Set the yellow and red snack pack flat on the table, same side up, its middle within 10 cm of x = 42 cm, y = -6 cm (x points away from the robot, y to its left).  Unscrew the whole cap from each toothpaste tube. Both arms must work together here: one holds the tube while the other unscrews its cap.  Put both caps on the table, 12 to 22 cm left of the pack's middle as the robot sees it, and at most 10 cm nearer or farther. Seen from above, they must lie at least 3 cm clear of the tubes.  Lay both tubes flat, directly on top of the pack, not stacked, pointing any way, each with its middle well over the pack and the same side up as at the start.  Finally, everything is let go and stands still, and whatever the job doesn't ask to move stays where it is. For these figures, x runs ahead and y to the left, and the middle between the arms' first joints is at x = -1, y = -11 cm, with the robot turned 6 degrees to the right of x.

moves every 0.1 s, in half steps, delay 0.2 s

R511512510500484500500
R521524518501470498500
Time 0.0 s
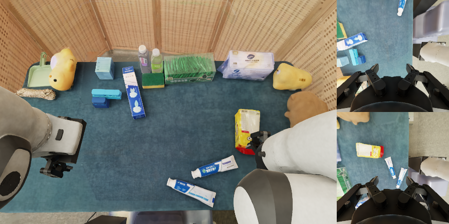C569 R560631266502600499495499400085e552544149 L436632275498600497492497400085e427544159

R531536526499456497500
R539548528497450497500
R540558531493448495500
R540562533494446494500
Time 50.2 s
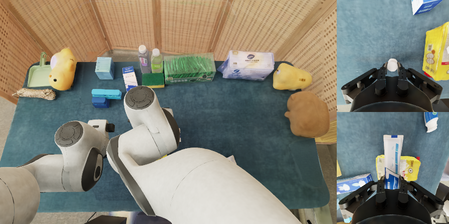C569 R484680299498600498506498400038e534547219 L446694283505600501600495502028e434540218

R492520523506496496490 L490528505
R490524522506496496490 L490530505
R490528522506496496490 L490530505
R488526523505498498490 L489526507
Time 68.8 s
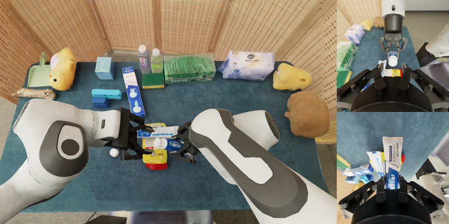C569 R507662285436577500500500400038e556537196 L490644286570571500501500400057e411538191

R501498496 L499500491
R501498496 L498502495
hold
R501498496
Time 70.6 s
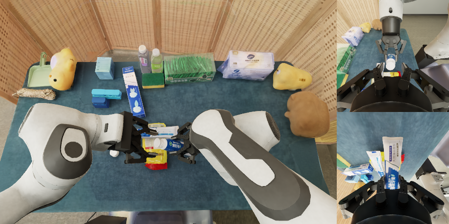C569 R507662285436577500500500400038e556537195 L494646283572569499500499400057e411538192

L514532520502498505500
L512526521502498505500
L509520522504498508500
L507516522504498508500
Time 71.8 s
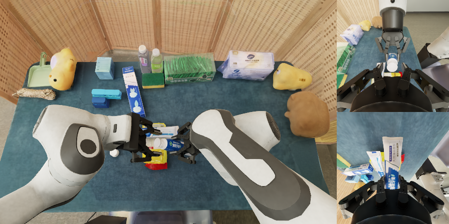C569 R507662285436577500500500400038e556537195 L496650285570571500500500400057e416537197

L497496497
L497494497
L498494495
L499494496
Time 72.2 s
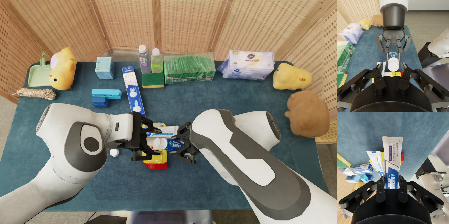C569 R507662285436577500500500400038e556537195 L496650286570571500500500400057e417537198

L499494496
L499494496
L499494496
L499494496
L499494496
L500496494
L498498493
L498500493
L498502493
L498504495
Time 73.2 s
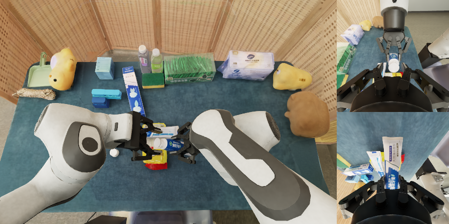C569 R507662285436577500500500400038e556537195 L496649286571571501500500400057e416537197

L497502497
hold
hold
hold
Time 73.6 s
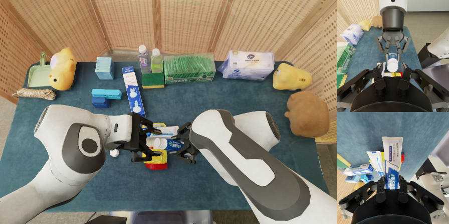C569 R507662285436577500500500400038e556537195 L496650285571570500500500400057e416537197

hold
L497500501500500500460
L499500502500500500460
L500500500500500500460
L500500500500502500460
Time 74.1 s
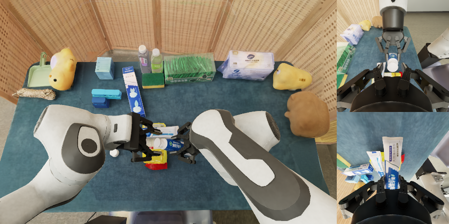C569 R507662285436577500500500400038e556537195 L496650285571570500501500400035e416537197

L500500500500500500472
L500500500500500500472
L500500500500500500472
hold
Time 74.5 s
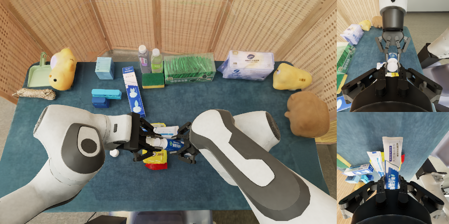C569 R507662285436577500500500400038e556537195 L496650285571570500501500400028e416537197

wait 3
L497498501489490501490
L496496501478478501490
L496496501445446500490
L497496501419420502490
L497496503401402500490
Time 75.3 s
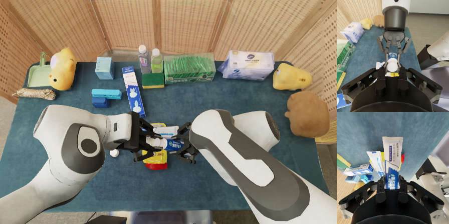C569 R507662285436577500500500400038e556537195 L496650285571571500510490401028e416537197

L497496503392394499490
L496498505390390500490
L498498506388386499490
L495496507407406500490
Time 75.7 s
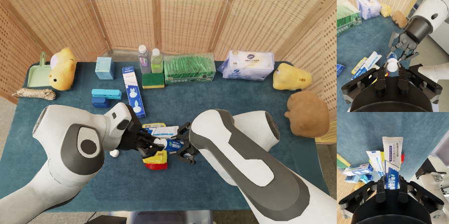C569 R507662284436577500500500400038e556537195 L495649284570571500558442443028e417537195

R504502501 L491494507427426498490
L485488507444442498490
L480484508452450498490
L473476505464462500490
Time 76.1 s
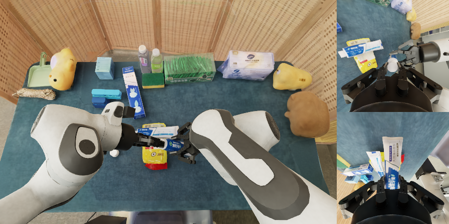C569 R507662285436577500500499400038e556537196 L495648284571571500570430489028e418537194

R496498499 L465468503472474501490
R496498499 L474474495482486502490
R496498499 L486482493489494501490
R496498499 L497492490493498502490
